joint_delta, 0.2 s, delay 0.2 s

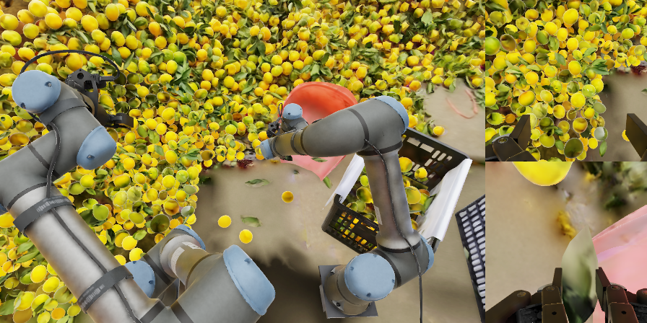R joints -67 -136 -99 -36 90 -34, 633 -196 71, 0 0 -100, 84 -55 0, 32. L joints -46 -55 -110 -85 70 39, 378 376 609, 47 -2 -88, 0 -100 2, 87. Camera -159 30 1239, 55 -2 -84, -3 -100 0

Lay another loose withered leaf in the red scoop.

R403422582493502562499
